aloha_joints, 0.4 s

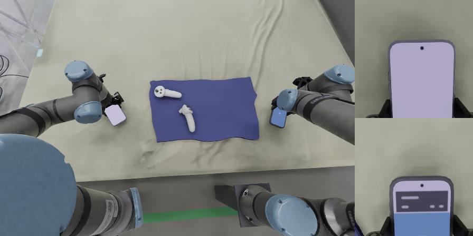R joints -101 -101 -126 -43 90 16, 419 -544 44, 0 1 -100, -45 -89 -1, 76. L joints -76 -101 -128 -42 90 -18, 459 311 35, -1 0 -100, 53 -85 0, 78. Camera 137 28 756, 35 -5 -94, -5 -100 4
[-1.320, -1.766, -2.227, -0.726, 1.570, -0.313, 0.89, -1.758, -1.771, -2.191, -0.755, 1.577, 0.274, 0.87]

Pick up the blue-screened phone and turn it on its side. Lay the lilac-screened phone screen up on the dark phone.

[-1.319, -1.745, -2.217, -0.751, 1.570, -0.312, 0.50, -1.758, -1.771, -2.191, -0.755, 1.577, 0.274, 0.50]
